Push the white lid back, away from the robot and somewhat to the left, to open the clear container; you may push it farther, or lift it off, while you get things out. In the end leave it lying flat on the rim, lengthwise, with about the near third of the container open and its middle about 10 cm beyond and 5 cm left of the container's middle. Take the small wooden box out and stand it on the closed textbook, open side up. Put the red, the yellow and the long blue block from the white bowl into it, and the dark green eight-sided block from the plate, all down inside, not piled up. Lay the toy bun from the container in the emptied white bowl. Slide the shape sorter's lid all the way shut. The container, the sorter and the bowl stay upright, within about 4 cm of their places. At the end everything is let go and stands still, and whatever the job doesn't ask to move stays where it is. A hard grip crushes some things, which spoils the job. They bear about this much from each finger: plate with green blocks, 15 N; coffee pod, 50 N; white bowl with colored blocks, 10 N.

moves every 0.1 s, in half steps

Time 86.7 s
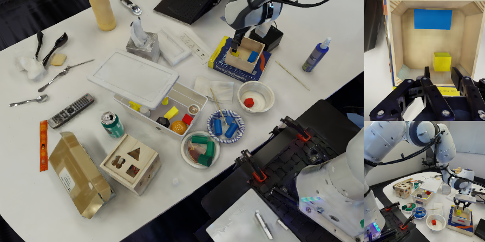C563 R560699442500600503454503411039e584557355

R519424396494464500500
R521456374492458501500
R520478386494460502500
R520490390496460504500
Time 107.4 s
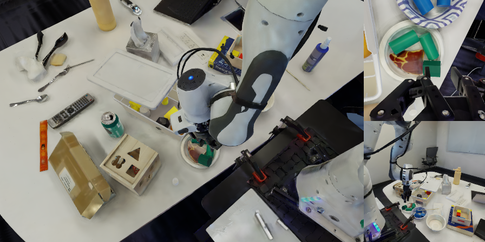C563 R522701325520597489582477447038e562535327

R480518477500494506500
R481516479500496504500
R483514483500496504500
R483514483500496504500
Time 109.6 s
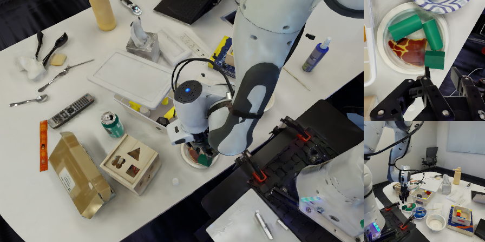C563 R519704320518598489584479450038e557538327

hold
hold
R502508502500500500520
R504518500500500500520
R504526500500500500517
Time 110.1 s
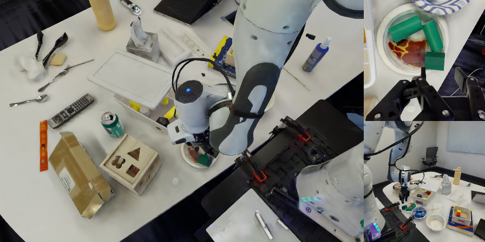C563 R519705321518598489584480450054e557539327

R502524496500500498507
R502526494
R498526496
R496528498
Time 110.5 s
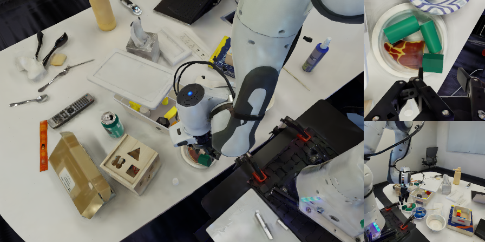C563 R521707320518598489584479450058e555540327

R496530500
R494532502
R492528503
R490522503
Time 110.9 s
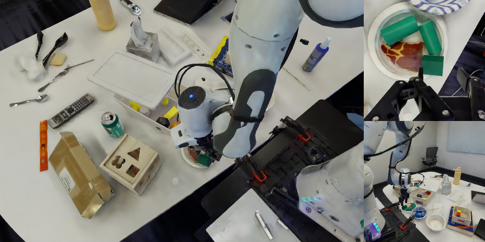C563 R522710320518598489584479450058e554542327

R488516503
R488514503
R490512505
R492512503
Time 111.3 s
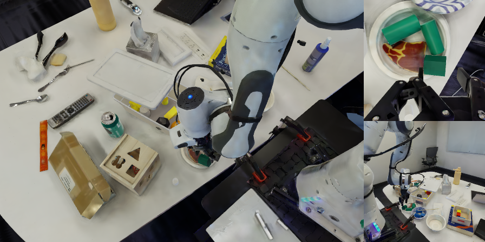C563 R521711320518598489584479450058e553543328

R496508502
R498506500
hold
hold
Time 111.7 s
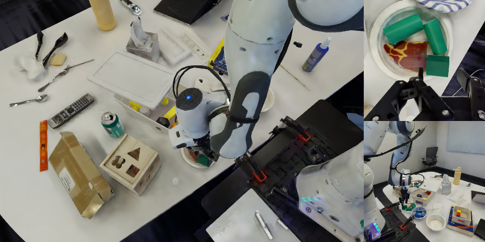C563 R520712320518598489584479450058e552544328

R502496500
R502496502
R502496502
R502496502
R502496502
R502496502
R502496502
R504504500
R506510500
R506516498
R506520496
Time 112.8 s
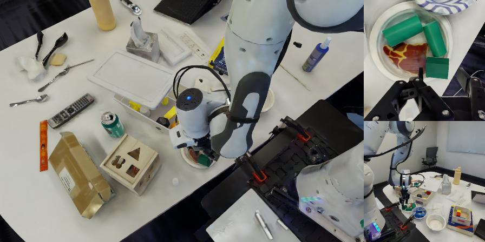C563 R521712320519598490584479450058e552544328

R503526492
R501528492
R497526492
R494522494
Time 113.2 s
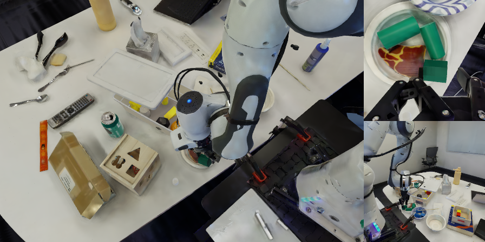C563 R522714320520597490584478450058e550546328

R492516495
R492514495
R492512495
R494512494
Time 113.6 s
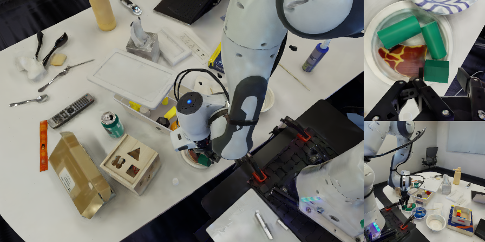C563 R522715320520598490584478450058e550547328

R496510494
R498508496
R498504498
hold
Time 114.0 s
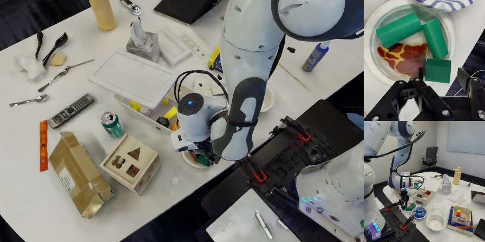C563 R522716319519598489584479450058e549548329

hold
hold
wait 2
R500498500500498500460
R500498500500498500460
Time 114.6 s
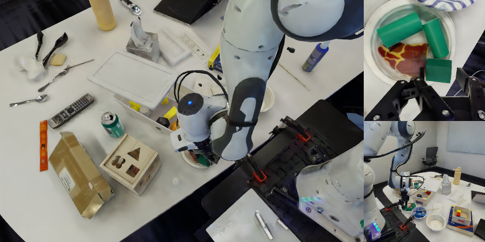C563 R521717319518598489584479450050e549548329

R500498500500500500460
R502498500500500500460
R502498500500500500460
R502498500500500500460
